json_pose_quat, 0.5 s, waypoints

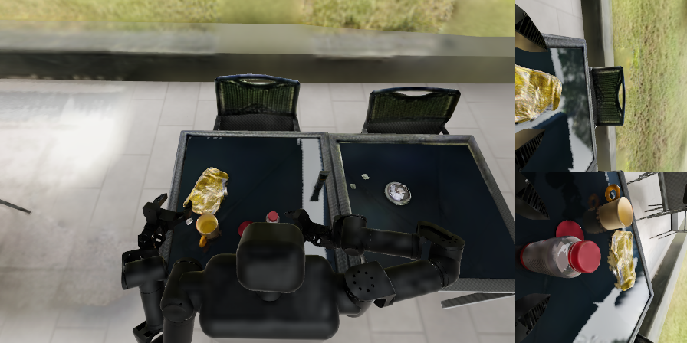R 303 -51 113, 40 71 -58, 87 -50 -1, 93. L 370 333 229, 92 -26 -30, -27 -96 2, 94. Camera -115 26 1223, 52 1 -86, 1 -100 0
{"right": {"position": [0.303, -0.051, 0.113], "rotation": [0.233, -0.770, -0.444, -0.394], "gripper": 0.093}, "left": {"position": [0.370, 0.333, 0.229], "rotation": [0.086, 0.799, -0.104, 0.586], "gripper": 0.094}}

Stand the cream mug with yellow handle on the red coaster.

{"right": {"position": [0.284, -0.086, 0.158], "rotation": [0.231, -0.768, -0.444, -0.399], "gripper": 0.094}}
